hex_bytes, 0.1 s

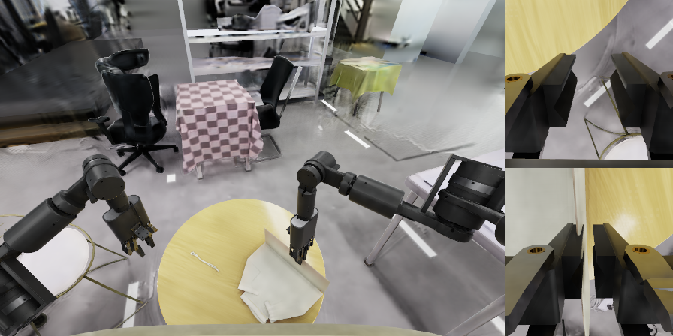R 159 695 378, 7 100 -7, 73 0 68, 7. L -351 649 389, 0 100 1, -51 1 -86, 26. Base. Camera 787, 0 63 78, 100 0 0

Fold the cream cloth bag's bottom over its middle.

800800800800800800FFF800800800800800800A4B800800800
